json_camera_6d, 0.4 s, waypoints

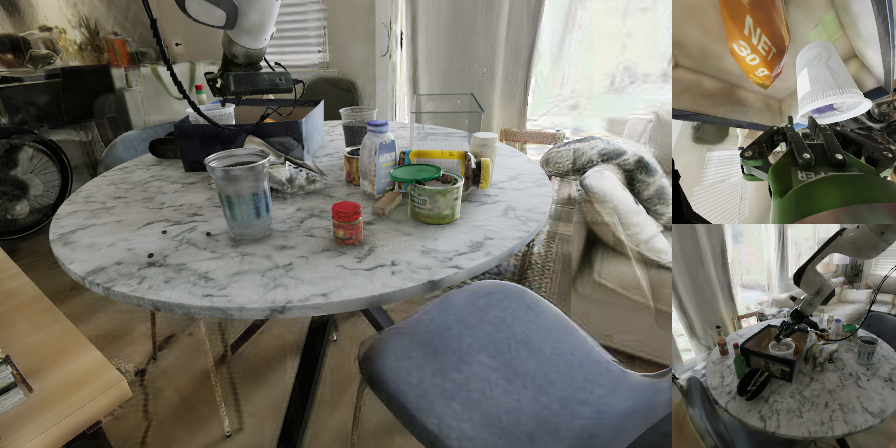R -261 -304 898, -40 35 85, -85 21 -48, 34. Camera 272, -6 -89 -46
{"arm": {"position": [-0.261, -0.304, 0.898], "rotation": [0.348, 0.913, -0.212, -0.849, 0.211, -0.484], "gripper": 0.034}}

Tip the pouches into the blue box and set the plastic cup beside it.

{"arm": {"position": [-0.258, -0.287, 0.906], "rotation": [0.354, 0.909, -0.220, -0.854, 0.218, -0.473], "gripper": 0.034}}
